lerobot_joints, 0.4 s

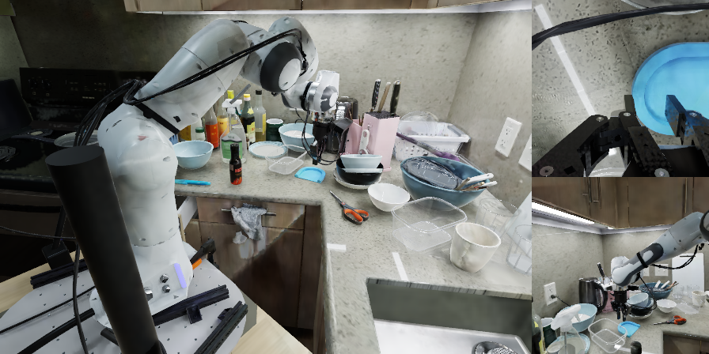R joints -13 50 24 -79 -20 124 -89, 723 63 50, -3 1 -100, -97 -25 2, 35. Camera -192 -524 544, 64 61 -47, 69 -72 0
{"j1.pos": -12.8, "j2.pos": 50.1, "j3.pos": 23.7, "j4.pos": -78.7, "j5.pos": -19.6, "j6.pos": 124.0, "j7.pos": -88.9, "grip.pos": 39}

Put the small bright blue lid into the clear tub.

{"j1.pos": -12.1, "j2.pos": 55.4, "j3.pos": 23.6, "j4.pos": -74.7, "j5.pos": -19.7, "j6.pos": 124.3, "j7.pos": -90.5, "grip.pos": 38}
